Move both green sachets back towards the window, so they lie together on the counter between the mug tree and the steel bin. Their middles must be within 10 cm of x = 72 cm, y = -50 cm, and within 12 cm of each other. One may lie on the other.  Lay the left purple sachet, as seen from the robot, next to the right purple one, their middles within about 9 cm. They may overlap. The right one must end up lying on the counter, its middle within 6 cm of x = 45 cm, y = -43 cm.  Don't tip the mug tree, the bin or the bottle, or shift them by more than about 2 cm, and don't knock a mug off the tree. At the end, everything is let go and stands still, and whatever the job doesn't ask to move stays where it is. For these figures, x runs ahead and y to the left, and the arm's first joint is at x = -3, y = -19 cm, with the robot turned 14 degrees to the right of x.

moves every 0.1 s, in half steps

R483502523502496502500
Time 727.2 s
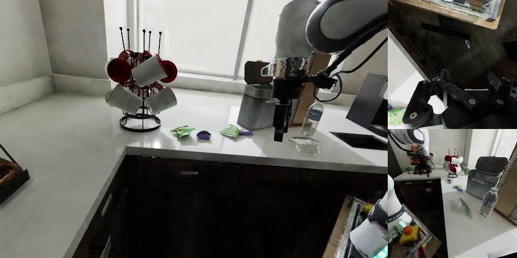C524 R572560375513598486447495416089e661457326

R468506547503492504500
R438510590505482505500
R415512625507472507500
R398516650507464509500
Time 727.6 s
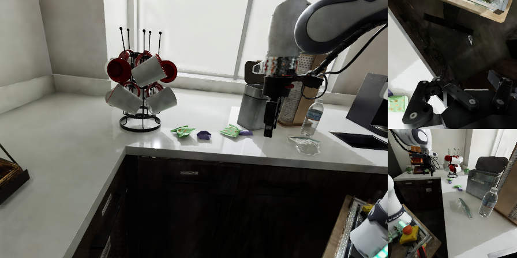C524 R565561385509599490454496411089e655455330

R387520661508460511500
R384522666508456513500
R384522666508454513500
R384520666508454513500
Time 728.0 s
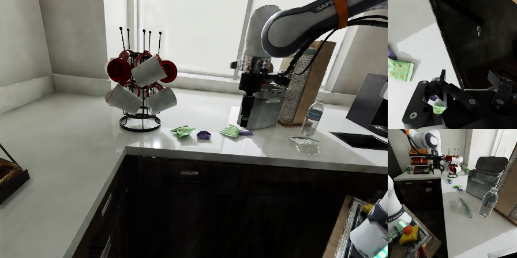C524 R551563404503600495471496404089e641455342

R384518666508454515500
R382518666508454515500
R382522666506456515500
R388540649504464514500
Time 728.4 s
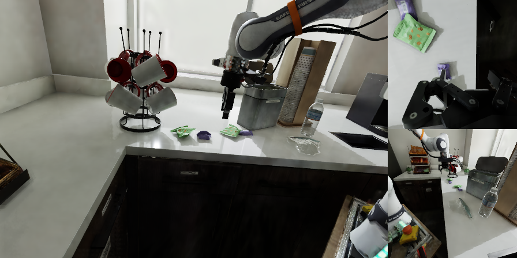C524 R535566428496600500495500400089e625460356

R391560632500470512500
R418570592499480508500
R441572557499488506500
R460562530499492504500
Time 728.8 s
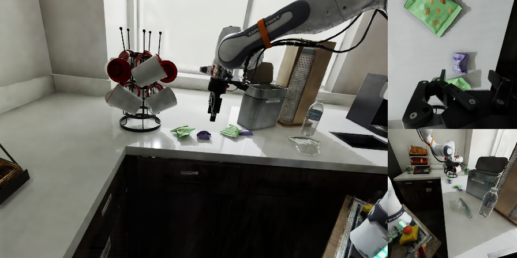C524 R526575441493600500505500400089e614466366

R472548514499496504500
R477524509499496506500
R481508507499498506500
R483498506
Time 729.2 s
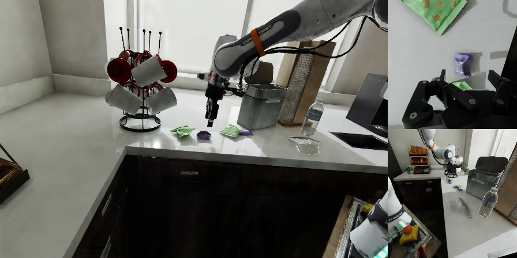C524 R525582442493600500506500400089e611469369

R484494504
R486494504
R486494504
R488496504
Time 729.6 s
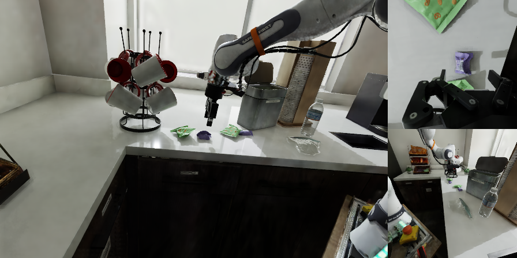C524 R523581442492600499506500400089e611469369

R492498503
R496502503
R498504502
hold
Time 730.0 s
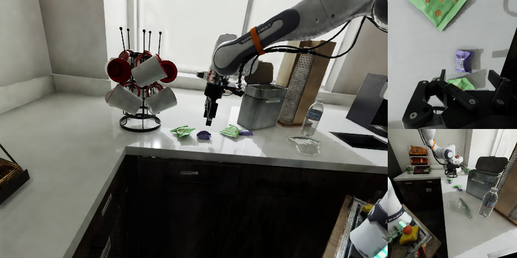C524 R523581442491600499506500400089e611469369

hold
hold
hold
hold
R503518495500498500477
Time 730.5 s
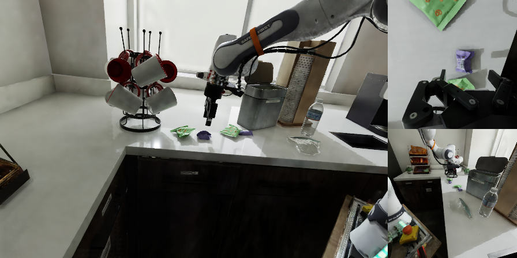C524 R522582443491600499507500400087e611470370

R507538489500494500477
R507554489500494500480
R508566487500496500490
R507562489
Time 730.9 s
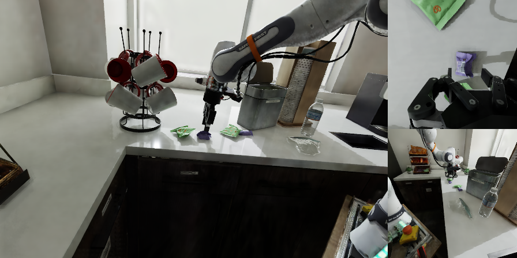C524 R522588442491600499509500400066e609472371

R507556491
R505548491
R505544491
R505530491
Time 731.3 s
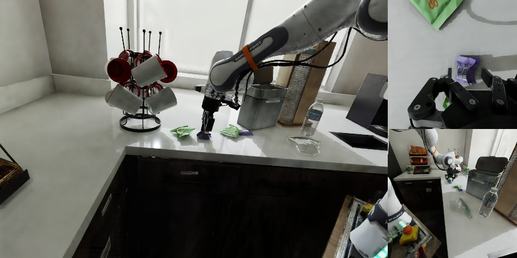C524 R522596442491600499509500400066e607474373

R507520493
R507510493500500500460
R507504493500500500460
R507502493500500500460
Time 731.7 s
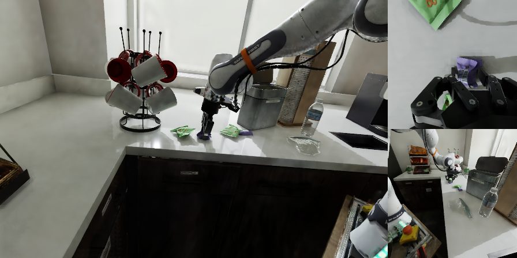C524 R522598442491600499509500400048e606475374

R507502493500500500460
R507502493500500500460
R509502493500500500461
R509470495500500500461
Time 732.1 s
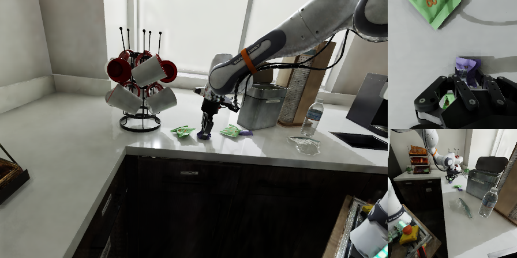C524 R521598442491600499509500400039e606474373

R510440497500500498461
R512414498
R514394498
R514414498
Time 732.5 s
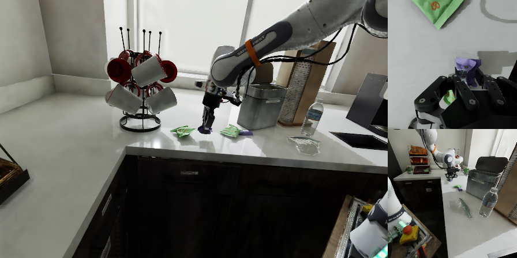C524 R522589442490599499509500400039e609472371

R512440498
R510470499
R508488499
R508494499
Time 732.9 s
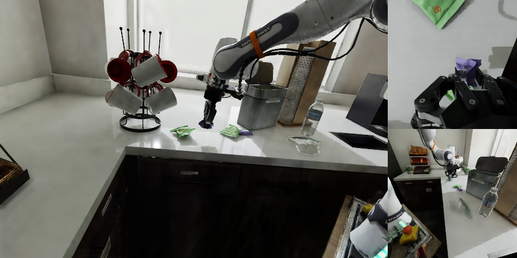C524 R522584442489599499509500400039e611470370

R508494501
R506494503
R503492506
R501492506
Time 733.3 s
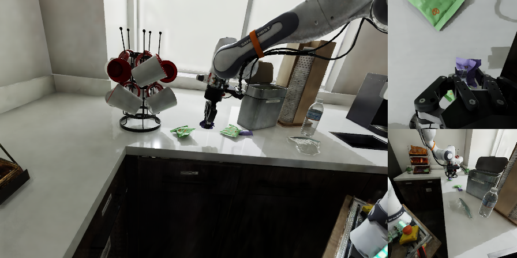C524 R523584441491600498509499400039e611470370

R501494506
R501498504
hold
hold
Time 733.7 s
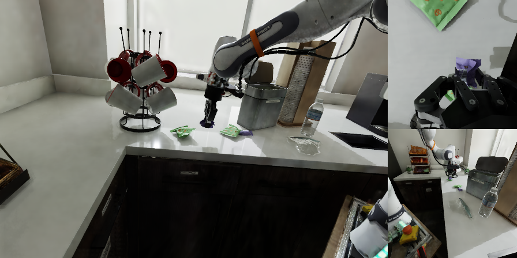C524 R523583442491600499510499400039e611470370

hold
hold
R529502494500514500490
R559500490500528500490
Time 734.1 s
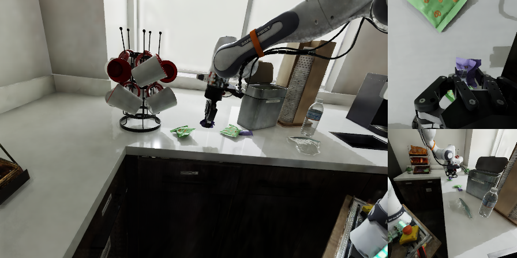C524 R524583442492600499506499400039e612469369

R609500483502560500490
R648496473502586502490
R673494464505604503490
R681490454505614503490
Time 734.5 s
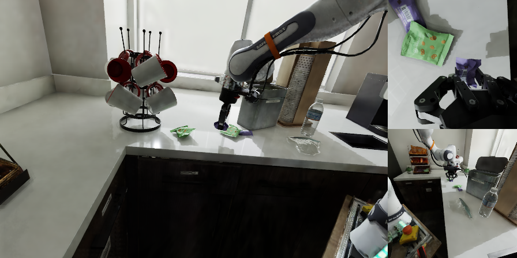C524 R543584443494600502464499407039e619464365

R681502448505612505490
R674516445505608505490
R629540452505578505490
R583558460505552505490
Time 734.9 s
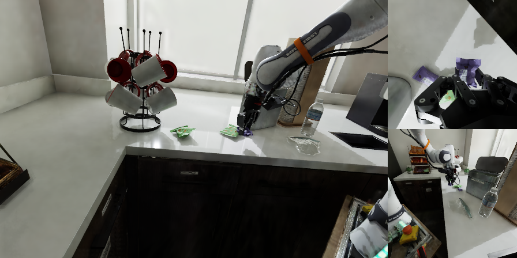C524 R566587438497600505424501436039e630458357

R541564472503526506490
R516566484503514506490
R505548493503506504490
R500532500
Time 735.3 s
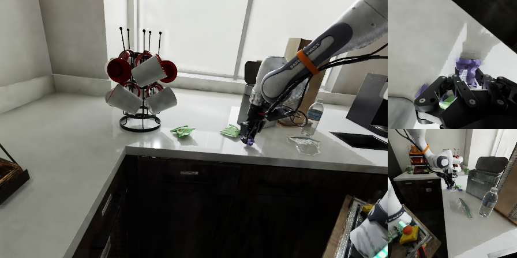C524 R570595435497600506419501442039e630458357

R498520502503502504522
R496512503503502504522
R496508503503502506522
R498506500503502504516
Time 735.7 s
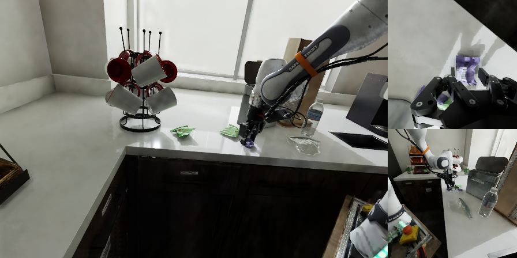C524 R570596435497600507418501442058e630459358

R498482500503500504507
R498456500
R495414505503522504500
R493378511503542504500
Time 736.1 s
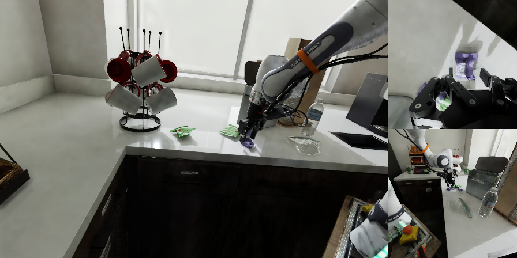C524 R569593436496600507417501444061e631458357

R484380531505570503528
R474400546506590503528
R466436559508602501525
R459468568506608499516
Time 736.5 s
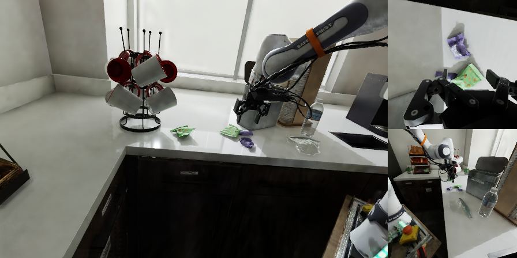C524 R566577442497599512402499482082e636456353

R455492579506610497507
R450508588505612495500
R450536592503604494500
R452558592503598494500
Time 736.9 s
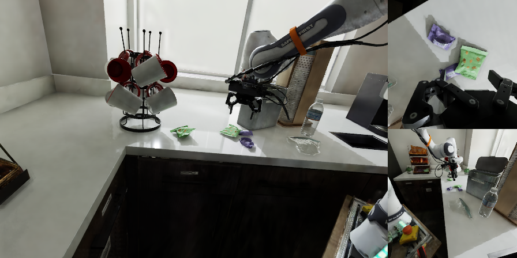C524 R560575454505599515410498543089e627460360

R465570570501566494500
R479572549501536494500
R490564532499516496500
R497552521500506498500
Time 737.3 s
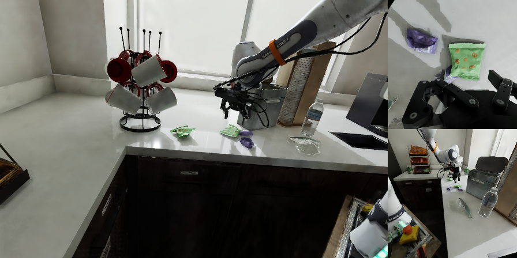C524 R558585460511598513421500561089e618466368

R496530515
R495516511
R493506509
R493502507
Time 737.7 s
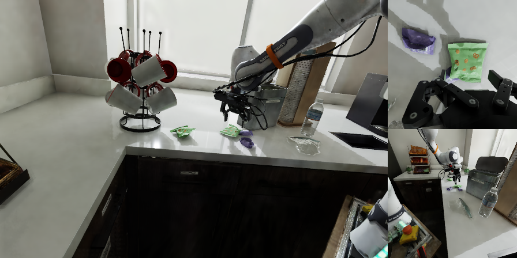C524 R558588461511598513422501562089e617467370

R493502507
R493504505
R495506505
R496506503
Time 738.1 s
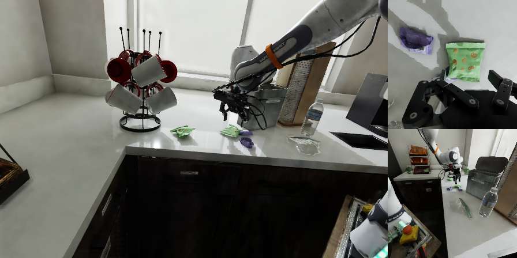C524 R557588462511598514421500562089e616467370

R498504500
hold
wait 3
R500514500500502500500
R500532502500506500500
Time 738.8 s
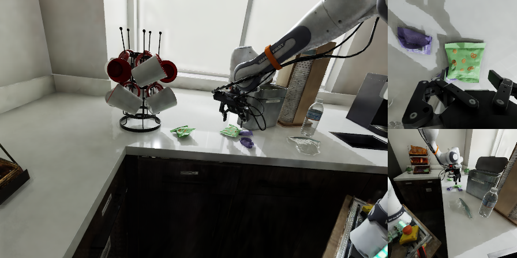C524 R557589462511598514422500562089e616468371

R503546504
R505554503
R505554503
R505552503
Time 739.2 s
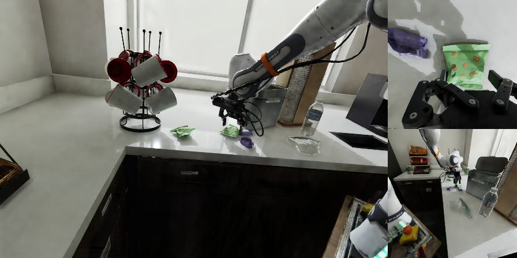C524 R558596463512598514423500563089e613470373

R504536501
R502522500
R502510498498500502460
R500504498498500502460
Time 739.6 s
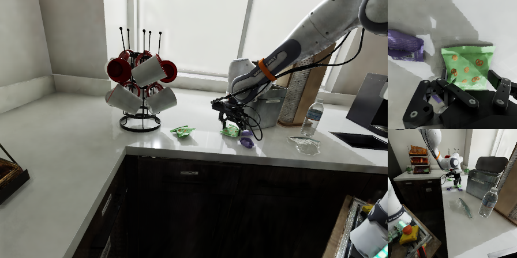C524 R558599464512598514423500563083e612472374

R500502498498500502460
R501502496498500500460
R499470492498500500460
R494438487498500500460
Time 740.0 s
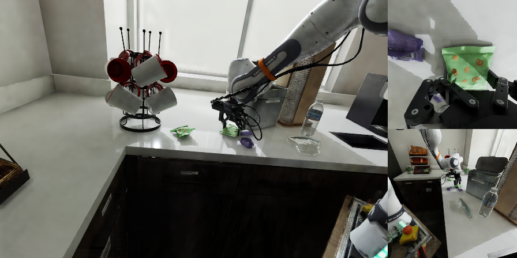C524 R558599464512598514423500563079e612472374

R492412483
R492392475
R496414472
R500444472
